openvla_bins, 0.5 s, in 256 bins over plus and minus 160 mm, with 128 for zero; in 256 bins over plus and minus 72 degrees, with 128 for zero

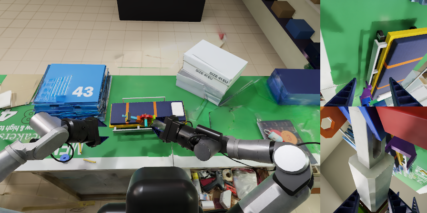R -28 75 863, -71 -28 64, -30 95 8, 40. L -249 116 849, 33 16 93, -22 -95 24, 50. Camera 922, 4 -59 -81

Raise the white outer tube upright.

142 117 115 123 112 143 0 128 128 128 128 128 128 119
